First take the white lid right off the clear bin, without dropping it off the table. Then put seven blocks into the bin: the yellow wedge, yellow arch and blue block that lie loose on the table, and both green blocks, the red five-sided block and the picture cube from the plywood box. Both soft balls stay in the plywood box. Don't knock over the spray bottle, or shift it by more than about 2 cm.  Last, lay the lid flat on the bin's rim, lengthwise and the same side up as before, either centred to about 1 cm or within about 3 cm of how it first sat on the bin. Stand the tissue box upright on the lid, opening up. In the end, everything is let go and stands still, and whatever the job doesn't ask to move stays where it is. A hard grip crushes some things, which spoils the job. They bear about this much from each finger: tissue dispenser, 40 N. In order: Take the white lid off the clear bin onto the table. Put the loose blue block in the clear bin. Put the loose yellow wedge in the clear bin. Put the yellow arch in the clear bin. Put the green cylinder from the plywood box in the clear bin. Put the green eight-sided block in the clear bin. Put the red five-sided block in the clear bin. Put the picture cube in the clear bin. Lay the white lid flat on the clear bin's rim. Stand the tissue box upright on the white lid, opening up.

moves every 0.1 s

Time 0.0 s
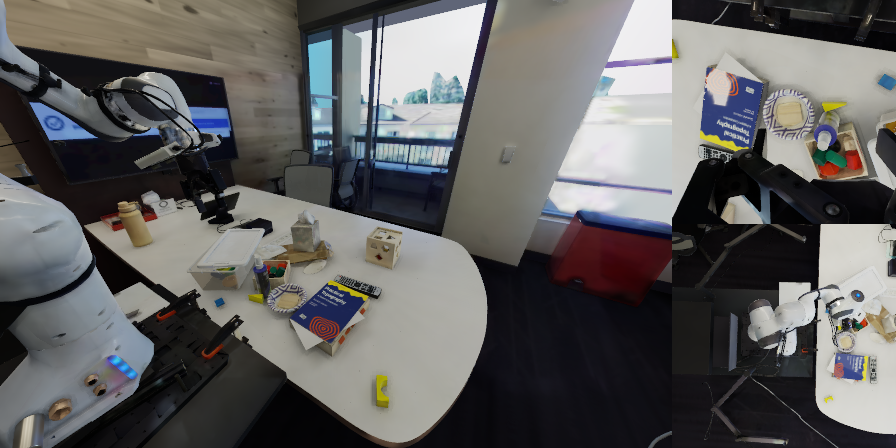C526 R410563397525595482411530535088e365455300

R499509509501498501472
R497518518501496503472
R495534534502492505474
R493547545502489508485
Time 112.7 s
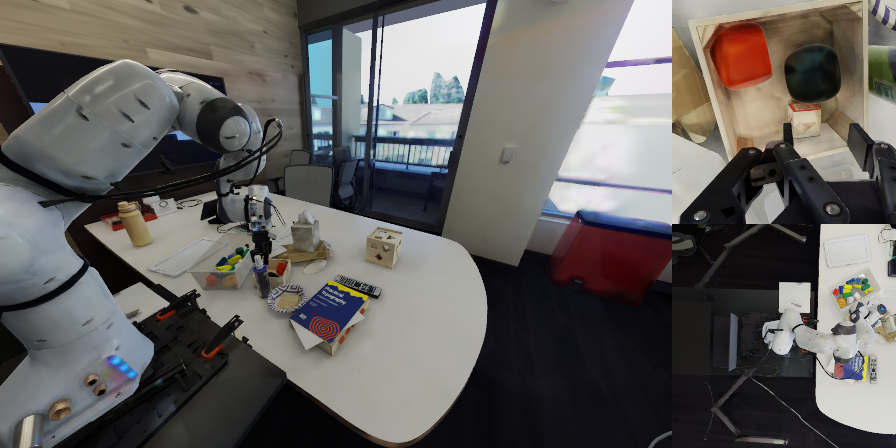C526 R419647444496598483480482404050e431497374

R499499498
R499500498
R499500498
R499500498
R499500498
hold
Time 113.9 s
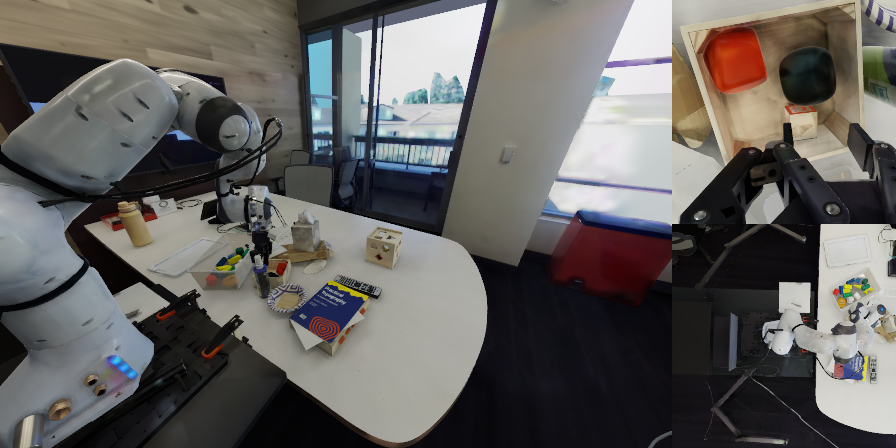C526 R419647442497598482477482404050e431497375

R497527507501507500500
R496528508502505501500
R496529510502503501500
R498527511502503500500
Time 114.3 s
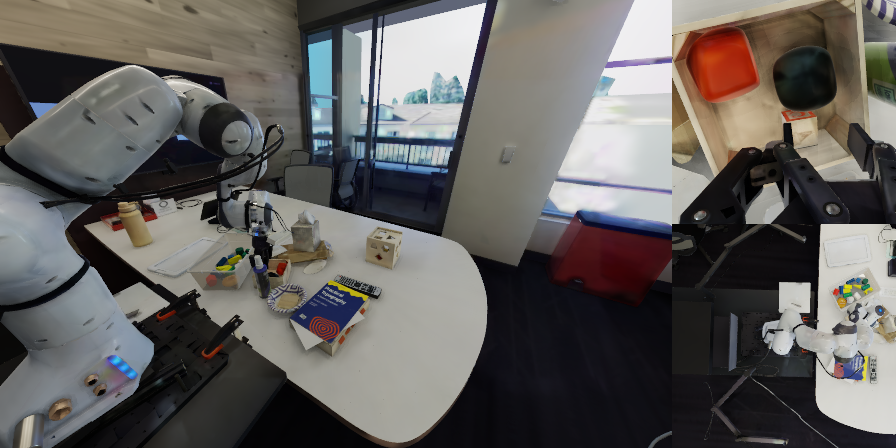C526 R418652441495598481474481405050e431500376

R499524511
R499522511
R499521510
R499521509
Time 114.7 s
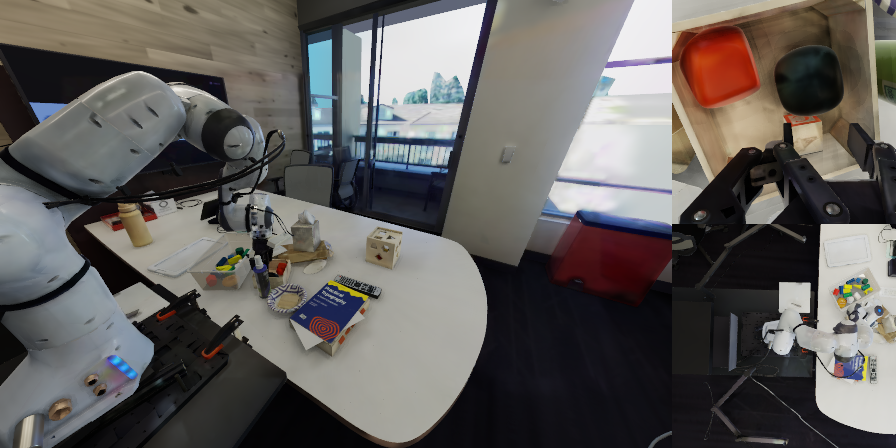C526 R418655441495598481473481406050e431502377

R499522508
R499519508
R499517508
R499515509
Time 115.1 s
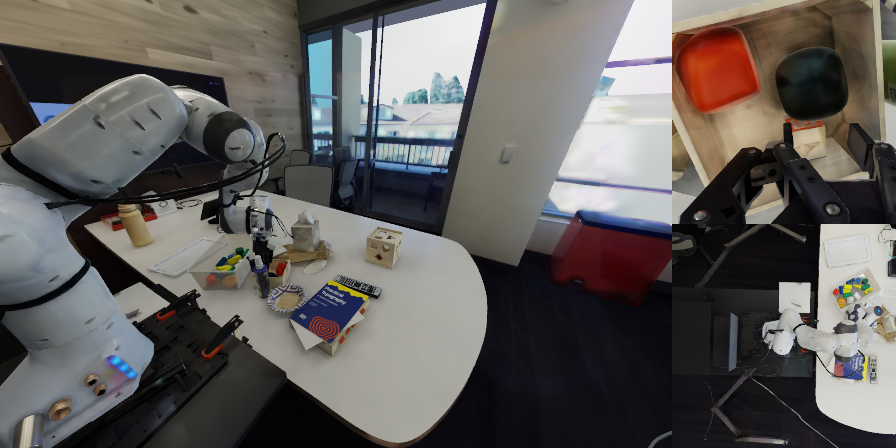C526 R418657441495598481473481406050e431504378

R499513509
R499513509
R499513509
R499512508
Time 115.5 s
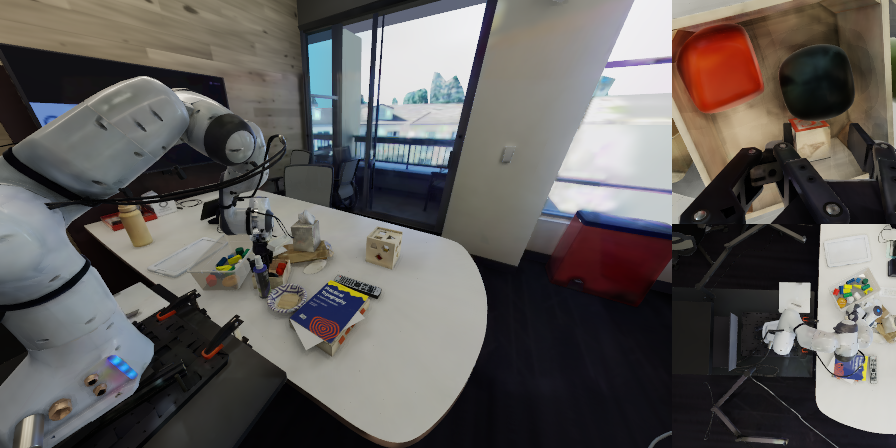C526 R417659441495598482472482406050e431505378

R500508506
R501504504
R502500503
R502498501
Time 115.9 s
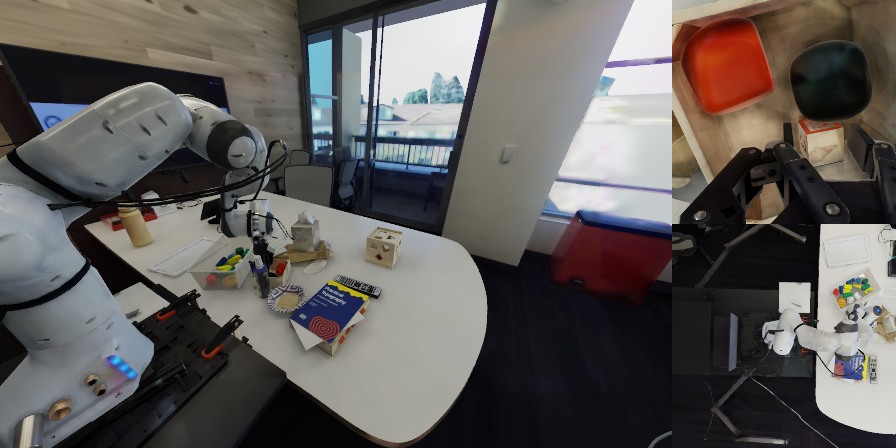C526 R417661443495598483472483406050e431507379

R501497500
R500498498
R500498498
R500498498
R500498498
R500498498
R500498498
R500498498
R500498498
R500498498
R500498498
R500498498
R500498498
R500498498
R500499498
R500499498
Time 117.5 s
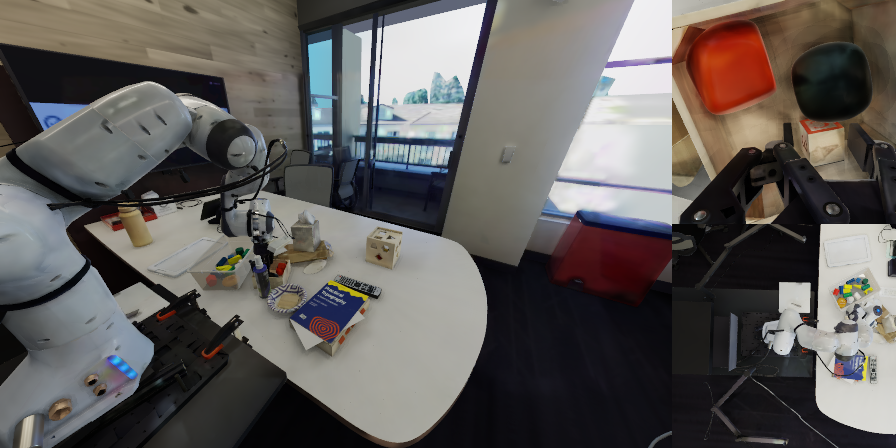C526 R418660443496599483472483406050e431507379

hold
hold
R500500499500500501470
R500500499500500501470
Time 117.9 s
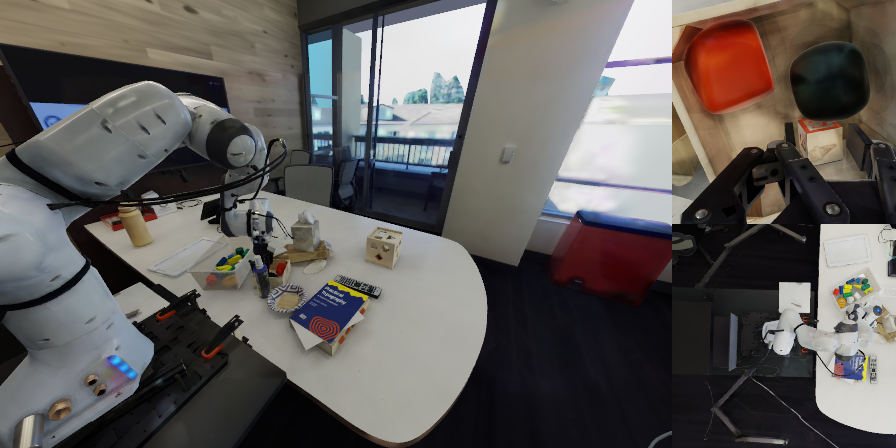C526 R418660443496599483472483406042e431507379

R500500500500500501472
R500500500500500501482
R500500500500500501488
R499500500500499501488
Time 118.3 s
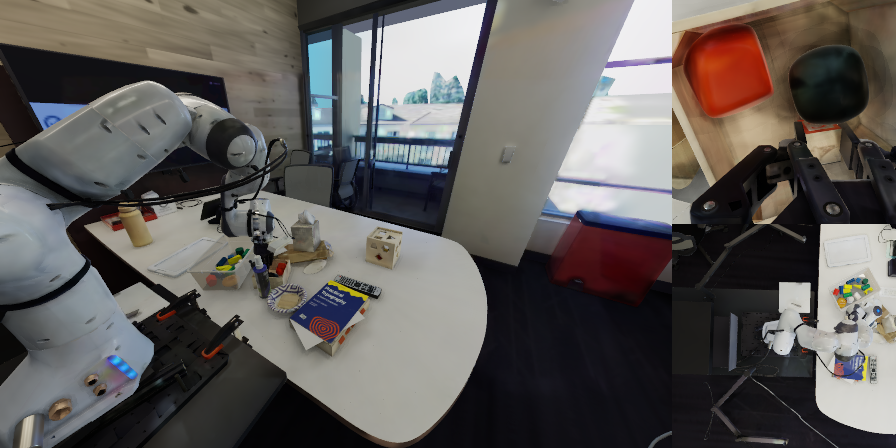C526 R418660443496598483472483406032e431507379

R498500501500499501488
R498500501
R498500501
hold
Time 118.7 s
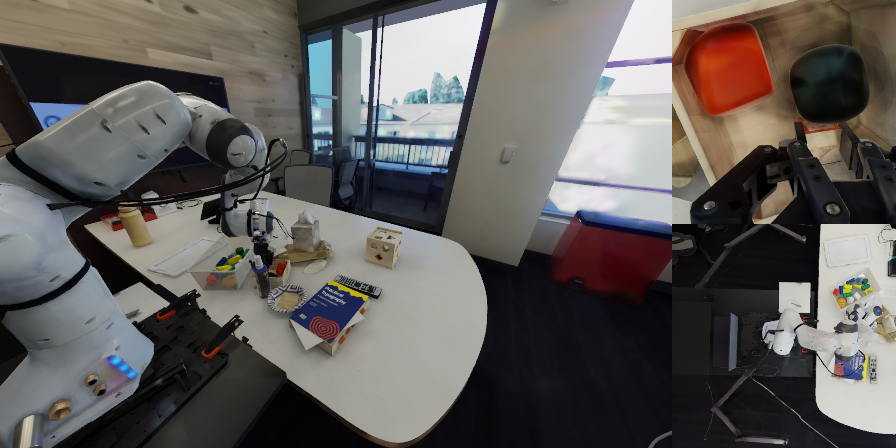C526 R418660443495599483473483405032e431506379

hold
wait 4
R501489500
R502478501
R504461501
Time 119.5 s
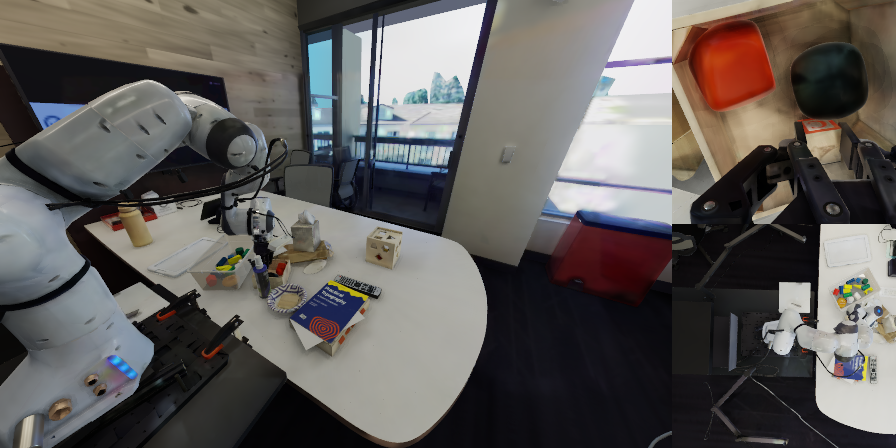C526 R418658444494598484473483405032e431505378

R505447500
R505430497
R504418495
R499412495
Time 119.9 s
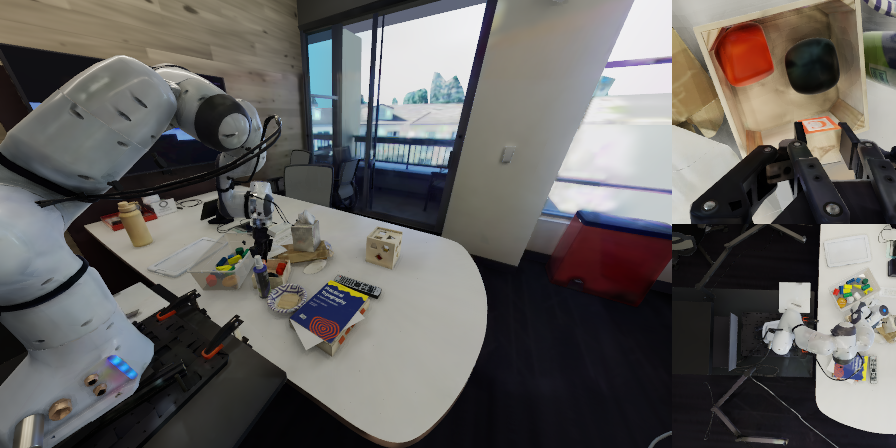C526 R418640446492598484472482406032e430494372

R494410495499499497490
R473429501499499497490
R453450507500499497490
R437482514500499497490
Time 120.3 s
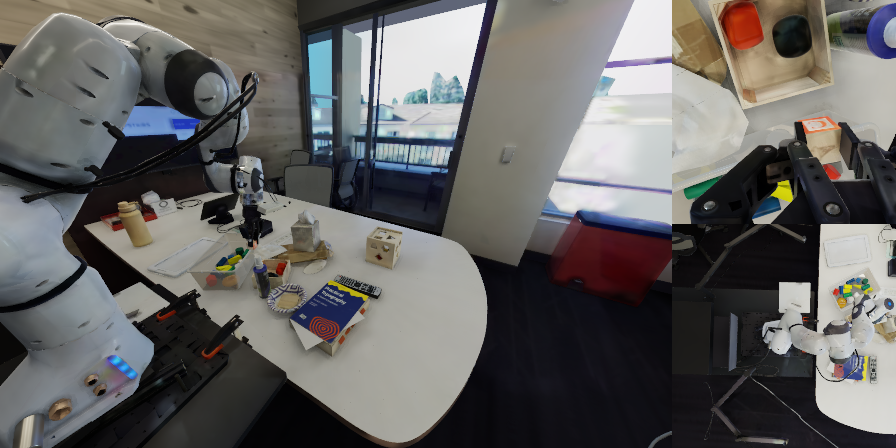C526 R409619448493598484474482405032e424481367

R430507518499501497490
R427523522499502497490
R428532527500503497490
R432539534501503497490
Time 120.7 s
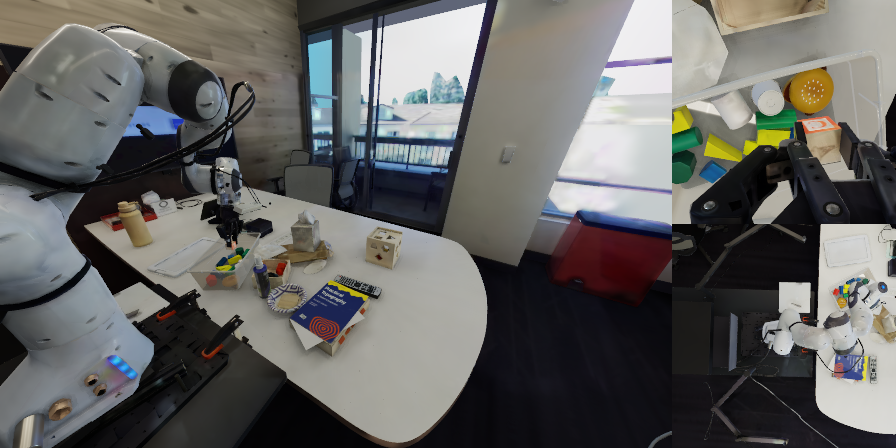C526 R385623450494598481476480405032e416484374

R435543539502503498490
R445555539503503498490
R454565537503503498490
R474568530503503497490
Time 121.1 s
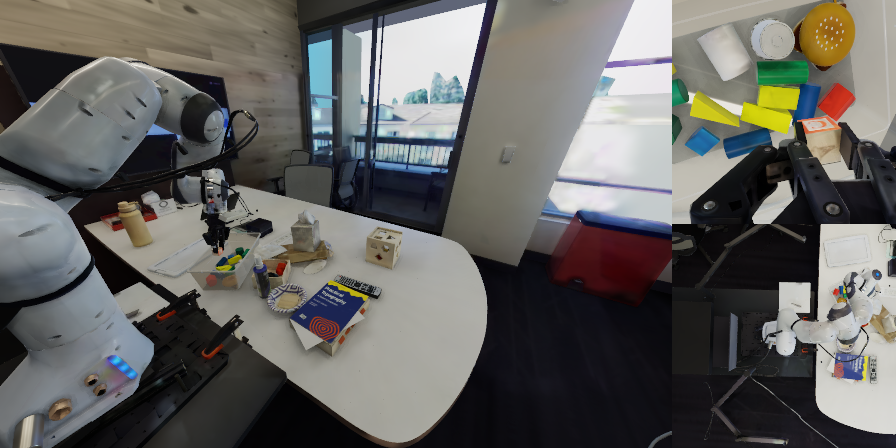C526 R367635456494598480476479405032e409494386

R489567525503503497490
R499554521504503497490
R504542520504503497490
R504532518504503497490
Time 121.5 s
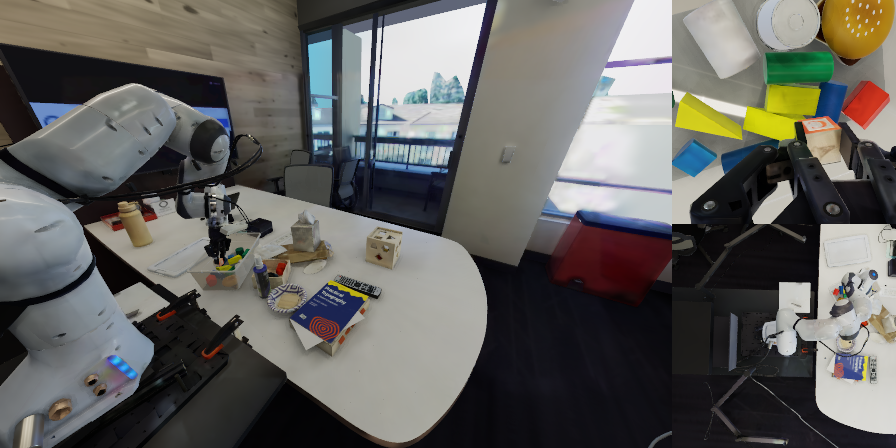C526 R365649457493598479475478406032e408505392

R503526517504502497490
R502520516504502497490
R501515515504502496490
R502511515504501496490
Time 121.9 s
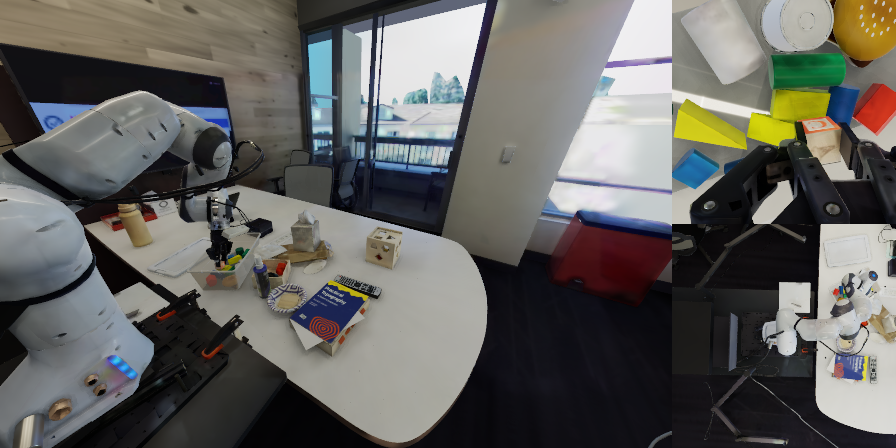C526 R365653458492598479475478406032e408509393

R502509514504501496490
R502508514504501496514
R503508513504501496508
R502508510503501497508
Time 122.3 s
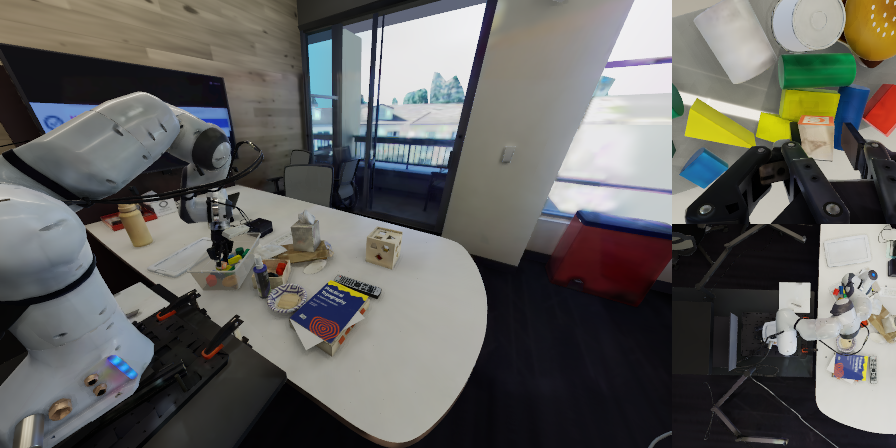C526 R365654460494598482474481405039e407510393

R500506507502501498500
R500504503
R501501502
hold
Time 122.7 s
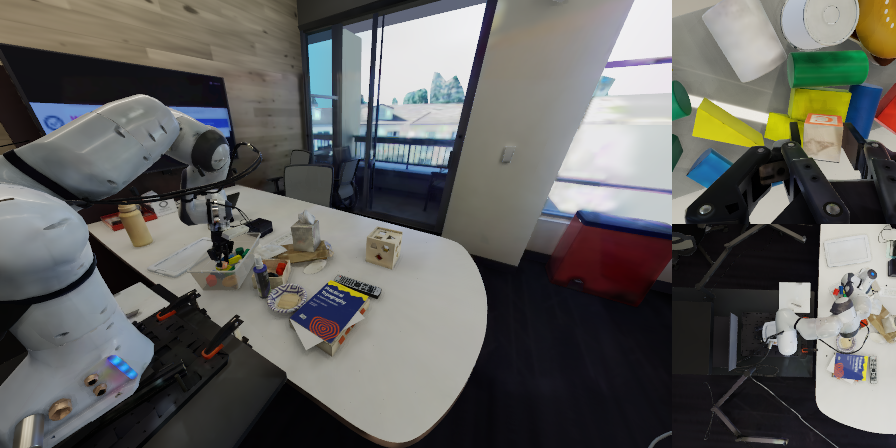C526 R365656461496598483473483405039e405511394

hold
R500499499
R500499498
R500499498
R500499498
R500499498
R500499498
R500499498
R500499498
R500499498
R500499498
R500499498
R500499498
R500499498
R500499498
R500499498
R499498499
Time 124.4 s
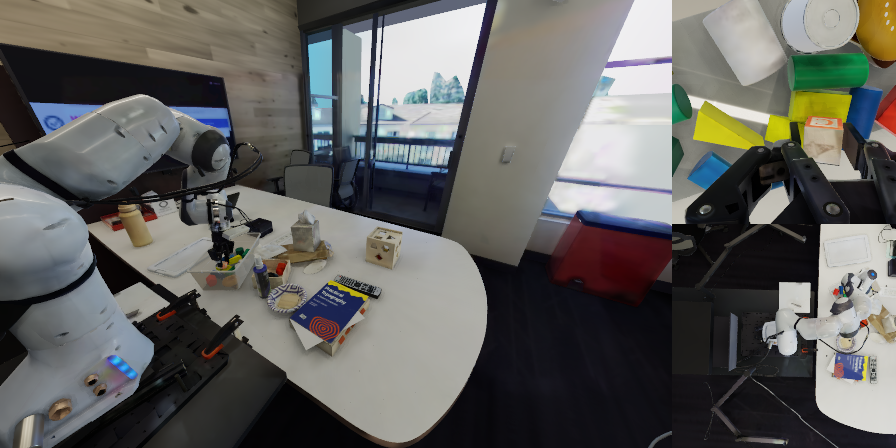C526 R366656461496598483473482405039e405511394

R499498500
R499498500
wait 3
R501487501
R501475502
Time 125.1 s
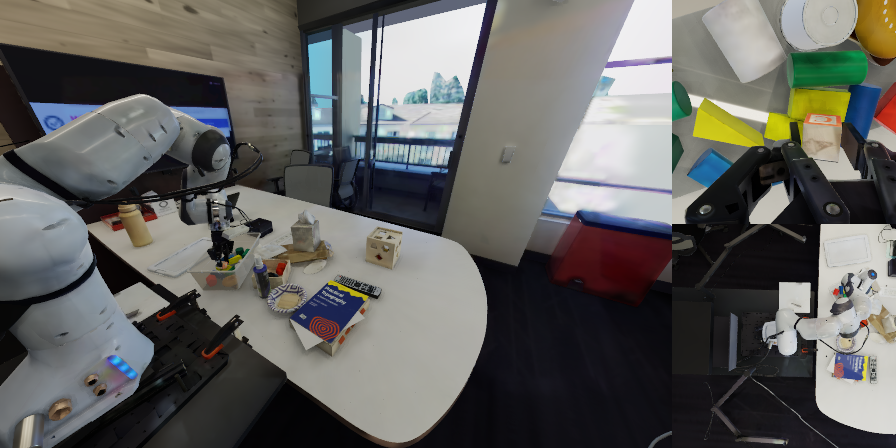C526 R365655461495598483473483405039e406510394

R501458501501509499500
R502444499500518498500
R498440496500528496521
R494440495500534495521
